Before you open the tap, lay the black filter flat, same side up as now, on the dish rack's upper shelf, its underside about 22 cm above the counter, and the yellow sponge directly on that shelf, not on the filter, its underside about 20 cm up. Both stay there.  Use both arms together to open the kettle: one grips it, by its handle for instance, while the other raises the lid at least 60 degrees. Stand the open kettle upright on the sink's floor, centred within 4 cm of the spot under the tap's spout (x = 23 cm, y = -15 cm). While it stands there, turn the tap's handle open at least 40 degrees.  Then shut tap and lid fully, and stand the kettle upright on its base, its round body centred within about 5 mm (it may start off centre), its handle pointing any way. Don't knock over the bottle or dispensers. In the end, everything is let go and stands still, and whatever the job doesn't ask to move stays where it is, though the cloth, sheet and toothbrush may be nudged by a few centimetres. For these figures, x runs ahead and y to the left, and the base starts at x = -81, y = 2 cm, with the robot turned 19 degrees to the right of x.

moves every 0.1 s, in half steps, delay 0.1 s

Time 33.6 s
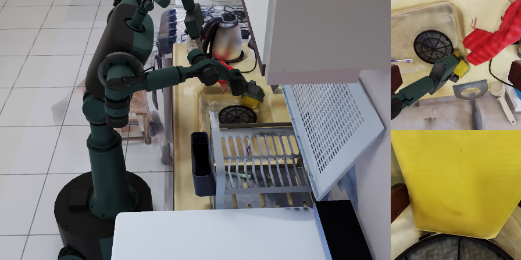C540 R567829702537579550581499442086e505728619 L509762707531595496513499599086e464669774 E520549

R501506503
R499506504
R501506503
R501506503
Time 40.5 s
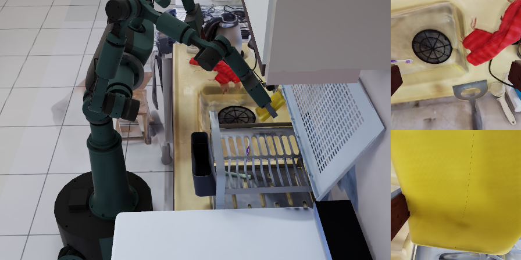C540 R562740557554584499517488402070e456664590 L509762707531595497513499599086e464669774 E520549

R487562478513506516500e547514484
R499512497
hold
hold
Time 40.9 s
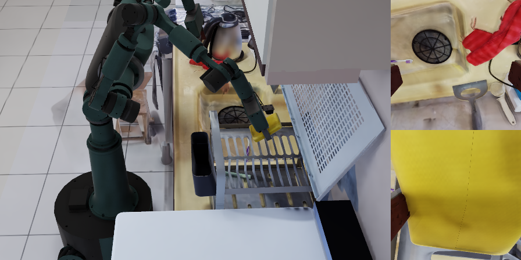C540 R559753553544590506515499401070e467666586 L509762707531595497513499599086e464669774 E520549

hold
R503512499499500508500
R504524500498500516500
R504528501497500518500
R504528501497500518500
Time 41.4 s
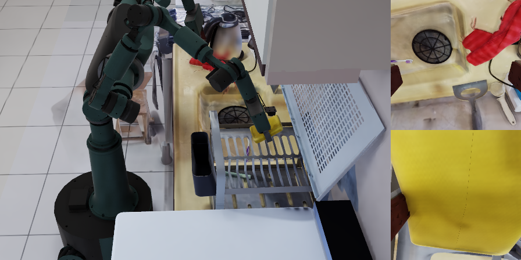C540 R559755553539592505515500401070e471668586 L509762707531595497513499599086e464669774 E520549

R502518501498498510500
R503518499498498512500
R504524500497500518500
R504528500497500518500
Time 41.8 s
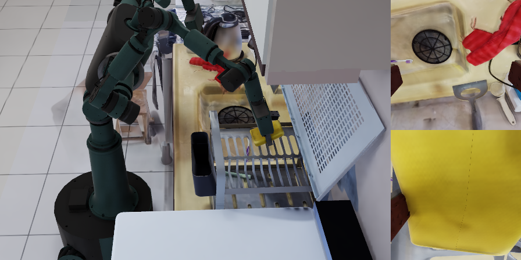C540 R560760553527596504515499401070e479672587 L509762707531595497513499599086e464669774 E520549

R504528501497500518500
R502518501498500510500
R502506501499500502516
R500500500500500500517
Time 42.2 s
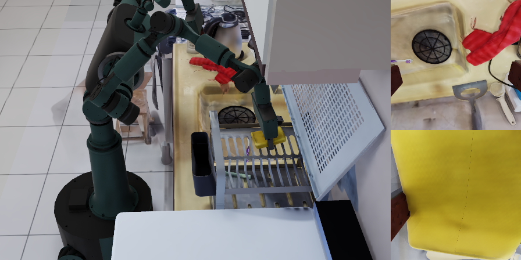C540 R561764553518598502515499401075e486677587 L509762707531595497513499599086e464669774 E520549

R500500500500500500507
hold
hold
hold
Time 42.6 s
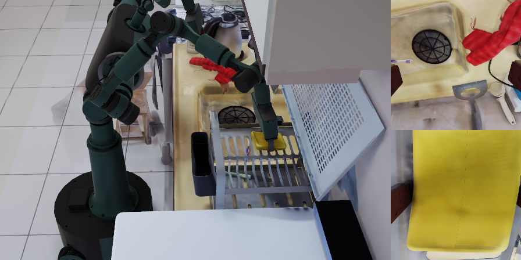C540 R561764553518598502515499401086e485676587 L509762707531595497513499599086e464669774 E520549

R498488499501500492500
R496476500502500484500
R494472500503500482500
R494472500503500482500
R497482501502500490500
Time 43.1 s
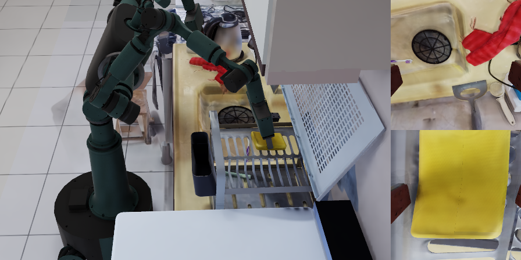C540 R560761553526596503515499401086e480673587 L509762707531595497513499599086e464669775 E520549

R497482501502500490460
R496476500502500484460
R494472500503500480474
R494472500503500480492
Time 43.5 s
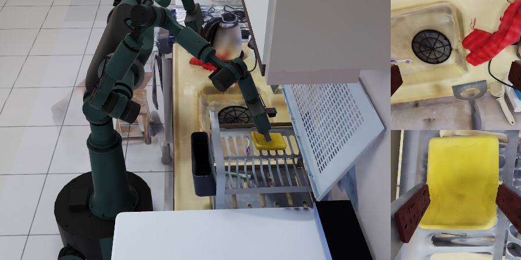C540 R559756553538592505515499401051e472669587 L509762707531595497513499599086e464669775 E520549

R497484501504500491500
R500496500
hold
hold
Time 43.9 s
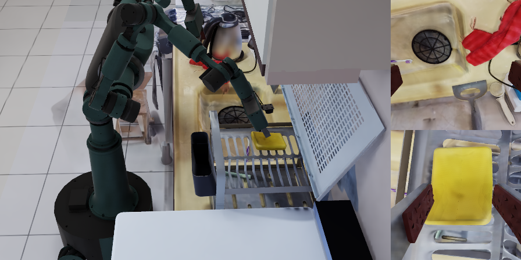C540 R558753553544589506515499401047e466666587 L509762707531595497513499599086e464669774 E520549

hold
R513492539498496493500e490502526
R533482620498488478500e469506576
R533484667496482471500e453516606
R516494630498488478500e459516585
R505500553499496491500e482508536
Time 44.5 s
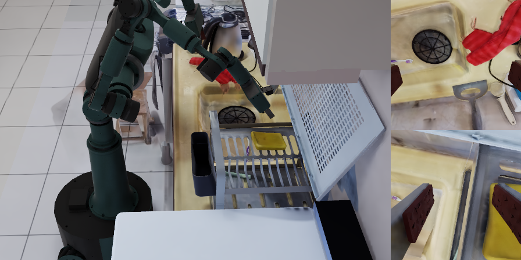C540 R564750578556582510524496403047e461668599 L509762707531595497513499599086e464669774 E520549

R501500509
hold
hold
hold
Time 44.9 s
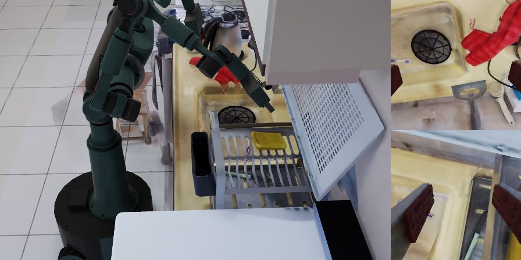C540 R565750583558581511525495403047e460669604 L509762707531595497513499599086e463669775 E520549

R502506507e504502501
R506522528506496502500e514506501
R512544558515494506500e531510503
R514566585521494508500e543516504
R512584608526492510500e554522506
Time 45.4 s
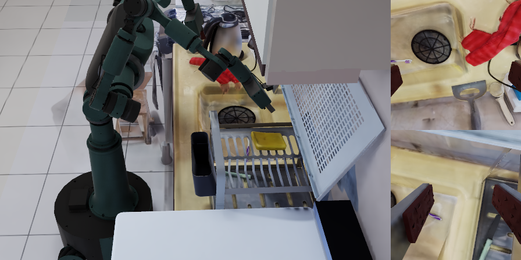C540 R566757591556581518527502404047e464670604 L509762707531595497513499599086e463669775 E520549

R505598624532494512500e562530507
R496606632535498516500e565536508
R485610638540500520500e572544509
R475612636541504522500e572550507
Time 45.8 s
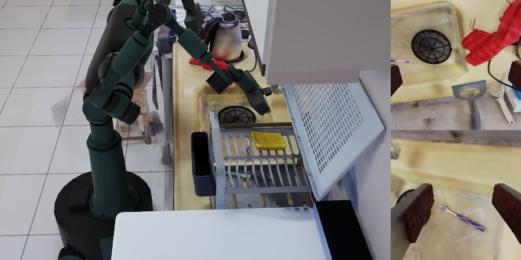C540 R567778618547579540529529409047e477677606 L509762707531595497513499599086e463669775 E520549

R465610630540510524500e570554508
R456606620541516527500e566560506
R450600607538520530500e562562505
R446594595533522530500e556562505
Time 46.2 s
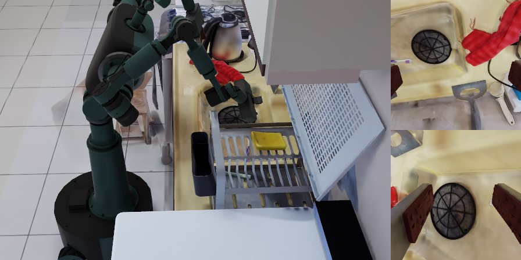C540 R559801646538571560513560421047e491689607 L509762707531595497513499599086e463669775 E520549

R445584582530524529500e550562504
R445576564525524529500e542558503
R450564551520522527500e533552502
R457552539515518523500e525542501
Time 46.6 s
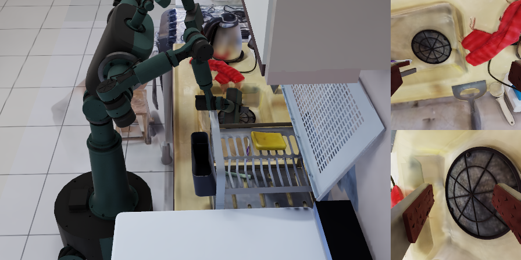C540 R548818663535565568486575435047e501702608 L509762707531595497513499599086e463669775 E520549

R466538527510514519500e519532501
R479522515505508510500e511518500
R493506506e504506500
hold
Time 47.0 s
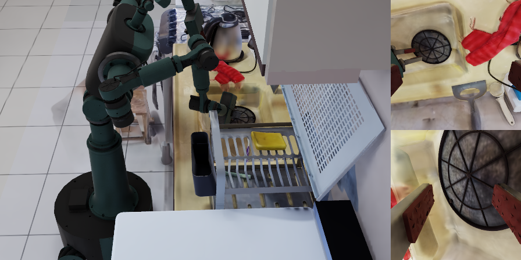C540 R542825668533564569472577442047e505708608 L509762707531595497513499599086e463669775 E520549

hold
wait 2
R500512500
R501524498
R501528498
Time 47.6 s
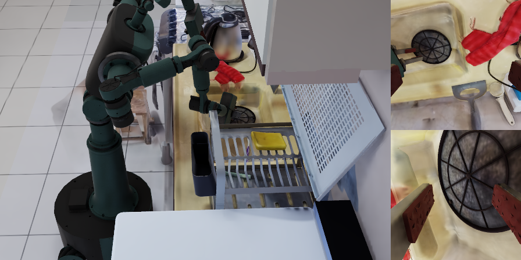C540 R542827668534564569472577442047e506709608 L509762707531595497513499599086e463669775 E520549

R501526498
R498522495
R497520492
R507510503
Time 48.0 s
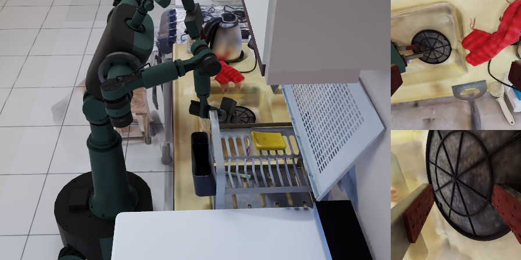C540 R542832667534564569472577442046e507714608 L509762707531595497513499599086e463669775 E520549

R516502515
R519500518
R521500519
R518502520
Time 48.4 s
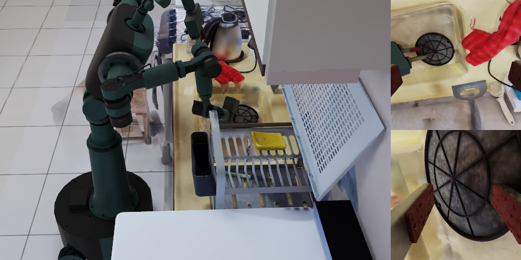C540 R546832670534564569473577442045e508715609 L509762707531595497513499599086e463669775 E520549

R513502516
R514502514
R516500515
R516500515
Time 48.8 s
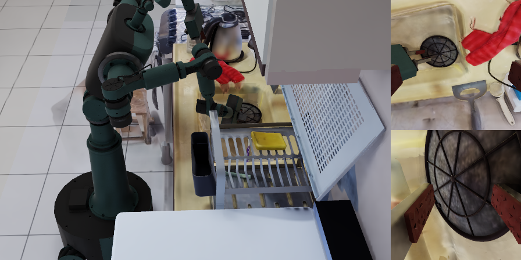C540 R549832673534564569473577442045e508717609 L509762707531595497513499599086e463669775 E520549

R514502514
R512500513
R510500513
R509502510
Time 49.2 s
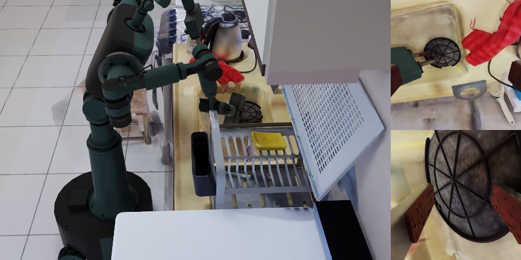C540 R552832676534564569473577442045e509718609 L509762707531595497513499599086e463669775 E520549

R508502507
R507500505
R501490498
R497478492
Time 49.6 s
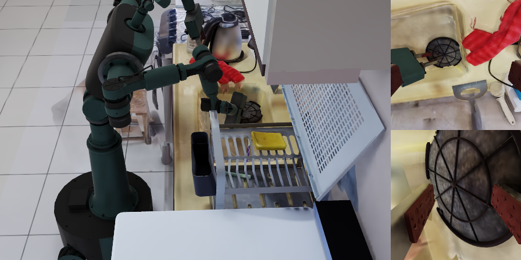C540 R553832678534564569472577442045e509718609 L509762707531595497513499599086e464669774 E520549

R497474492
R497476492
R497488497
hold
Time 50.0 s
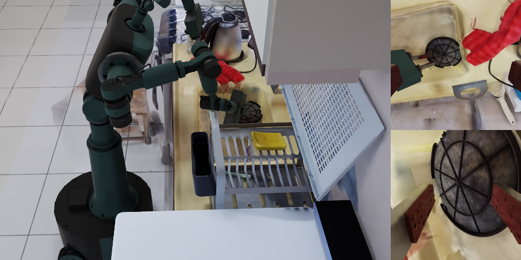C540 R553828676534564569473576442045e508714608 L509762707531595497513499599086e464669774 E520549

hold
hold
R492504486505504504500e511504483
R479508455517512511500e532516446
R472508434527518513500e542526420
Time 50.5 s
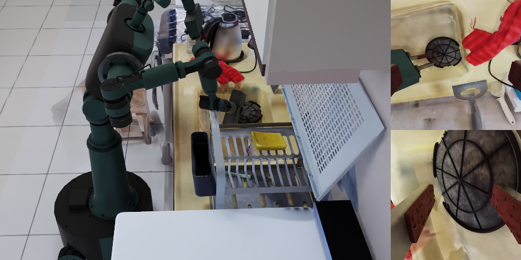C540 R551828674534562570470578446045e509714605 L509762707531595497513499599086e464669774 E520549

R477506442522516511500e532524433
R493502474509508505500e513510471
R500500496
hold
